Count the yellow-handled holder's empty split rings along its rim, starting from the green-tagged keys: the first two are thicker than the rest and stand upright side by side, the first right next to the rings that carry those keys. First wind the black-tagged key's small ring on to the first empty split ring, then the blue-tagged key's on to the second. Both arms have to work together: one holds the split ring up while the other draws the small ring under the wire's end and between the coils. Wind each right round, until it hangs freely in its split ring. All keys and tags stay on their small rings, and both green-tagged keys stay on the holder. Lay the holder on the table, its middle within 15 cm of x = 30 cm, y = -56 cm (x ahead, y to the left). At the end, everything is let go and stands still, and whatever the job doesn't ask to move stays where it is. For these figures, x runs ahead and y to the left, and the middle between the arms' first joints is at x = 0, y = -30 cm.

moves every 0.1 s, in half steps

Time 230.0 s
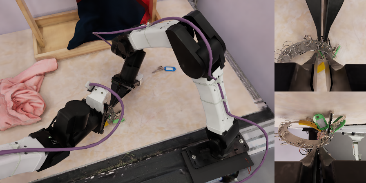C558 R480670336466570438588501453006 L475667327540546579589502454014

L517470512557502466500
L518474510555502467500
L515470511552504468500
L513470511539502477500
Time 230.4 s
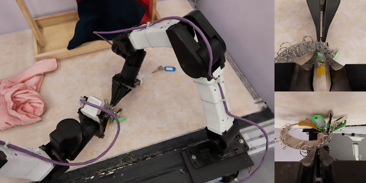C558 R480670337466571439588501452006 L475668327545523586589500454014

R496496492 L512468508528502484500
R497496491 L509470505518502491500
R498498493 L506482502510502495500
L503498497
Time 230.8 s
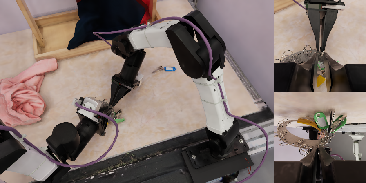C558 R480669336465569437588501452006 L476664329546511588589499454014

R502504501 L501508496
R502504501 L502510494
R502504501 L502512494
R502504501 L502512494
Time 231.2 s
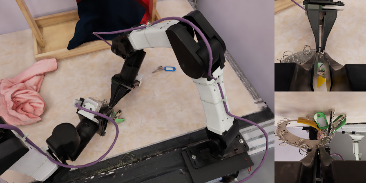C558 R480669336465569437588501453006 L476664329546511588588499453014

R502504501 L501508496
R502504501 L501506498
R502504501
R502504501
R502504501
R501504503
R502504501
R502504501
R502504501
R501504503
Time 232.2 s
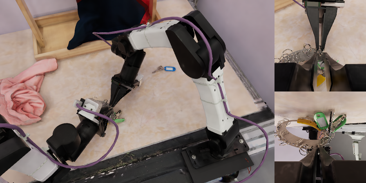C558 R480670336465570437588501453006 L476665328547512588588500453014

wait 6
L499498504
L498498508
L498498508
L499498508
L500498506
L500498506
L500498506
L500498506
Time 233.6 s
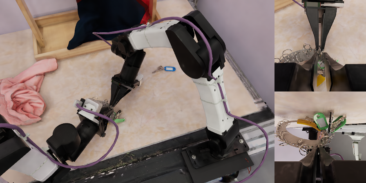C558 R480670336466570437588501453006 L476665328547512587588500453014

L500498506
L500496506
L501496504
L501496503
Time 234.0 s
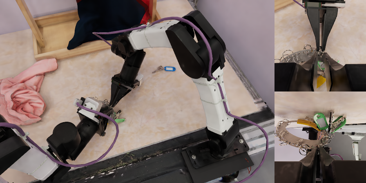C558 R480670336466570437588501453006 L476665329547512587588500453013

hold
L500496500
L500496500
L500496500
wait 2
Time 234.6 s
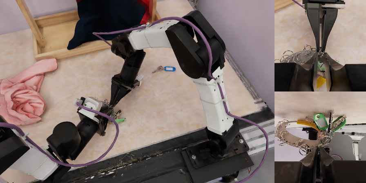C558 R480670336466570437588501453006 L476665329547512587588500453013

hold
hold
hold
L500500500502498501487
L500500500502498501486
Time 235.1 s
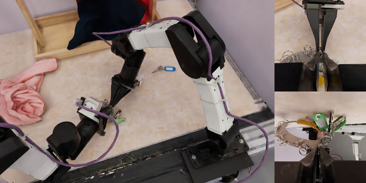C558 R480670336466570437588501453006 L477665329547512587588500452007

L500500500502498501493
L497500501500498500495
L497500501500498500495
L497500501500498500495
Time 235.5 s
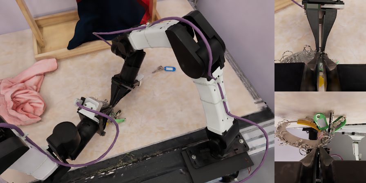C558 R480670336466570437588501453006 L477665329547512587588500452006

hold
hold
hold
hold
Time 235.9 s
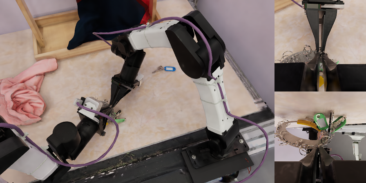C558 R480670336466570437588501453006 L477665329547512587588500452006

hold
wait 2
R500498500500500500514
R500500500500500500507
R500500500500500500505
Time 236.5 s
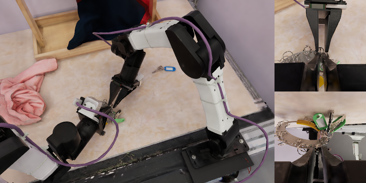C558 R480670336465570437588501453014 L476665330546512588589500454006

R501500498
R503500499 L505500497
L505500497
L505500497
R507492504 L505500497
R511486512 L503500497
R517476520502498501500 L505500497
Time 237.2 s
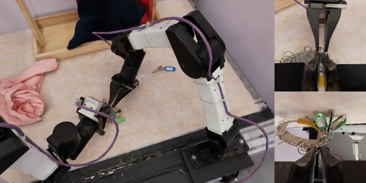C558 R480669337465570437588501453012 L476665330546512588589500454006

R522470524
R531482522514488502500
R536496518522480505500
R539512508532470506500
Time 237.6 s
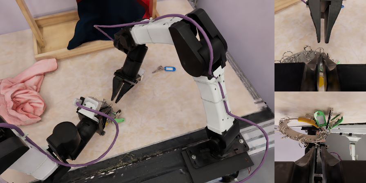C558 R482668340467572439590505457012 L476665330546512588589500454006

R538516506539464508500
R541518509545460510500
R543520511549458511500
R543518518550456514500 L502500501
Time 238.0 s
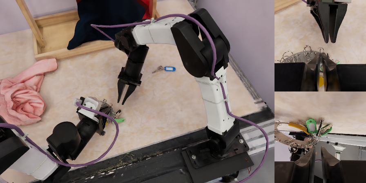C558 R488671340474580446595513473012 L476665330546512588589500454006

R541520522550456514500 L501500503497502501495
R542522528551456512500 L502498507492502504495
R541522530549456509500 L501498511489500507495
R540520534550454507500 L498494514487500507495
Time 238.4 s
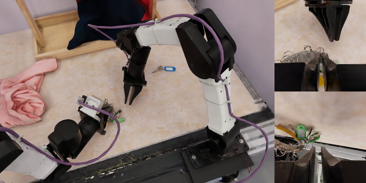C558 R493675343479588456598521495012 L477664330547515587588501453006

R539520535550454507500 L497498516487500508495
R540518538551454506500 L493510515482498509495
R540516540551452506500 L489514515482498511495
R538514546551452504500 L489512513482498509495
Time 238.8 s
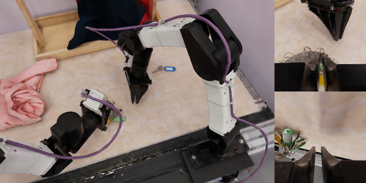C558 R499678346485594469596521519012 L478663332547521586588501452006

R537512548551452504500 L487510515482498509495
R537510549550452501500 L488508511486496506495
R536508551551452499500 L489508507490496505495
R535504555551450497500 L489506503493496502495
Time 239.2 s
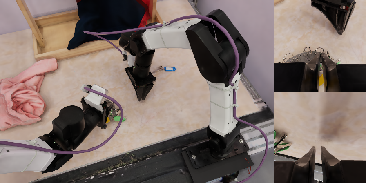C558 R504681351490598483590516541012 L478664333546527585588501452006

R535502555550450495500 L489504503
R534498557550450493500 L490498505
R534496559549452492500 L492496506
R533492561549452490500 L492494506
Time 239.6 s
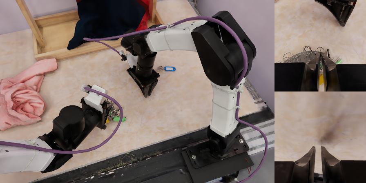C558 R510682356496600498579505561012 L477664333545528585588501452006

R533490563550452488500 L494496506
R532486565550452487500 L496496505
R532482565549452484500 L499496504
R531476567550452482500
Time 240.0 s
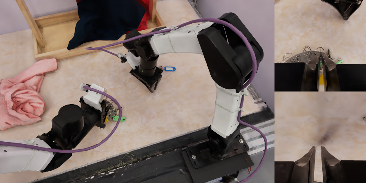C558 R515682362501599514564489576012 L476664333544528585589501453006

R531472567548454482500
R532468565548454480500
R531464567549456478500
R532460565548458475500
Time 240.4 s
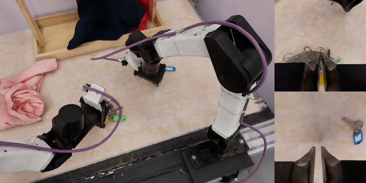C558 R520680368505595529545472585012 L476664333544529585589501453006

R531456567548458473500
R530454564547460471500
R529452560545462470500
R520458550539472477500
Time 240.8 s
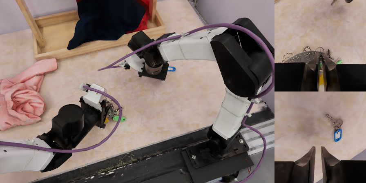C558 R525676374510589544524455586012 L476664333544528585589501453006

R515472545533480483500
R510484541526488489500
R509492538523492493500
R506490533520496496500
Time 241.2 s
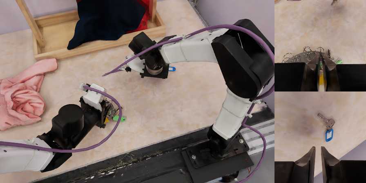C558 R526676378511586550514449585012 L476664334544528585589501453006

R506496529518498497500
R505502525516500497500
R507510523513502498500
R510514522513502498500
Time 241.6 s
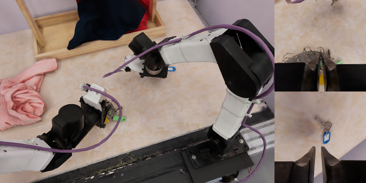C558 R525677379510585552512447584012 L476664334544528585589501453006

R510514522511504497500
R510508520511504497500
R508502521513504498500
R507496519513504498500
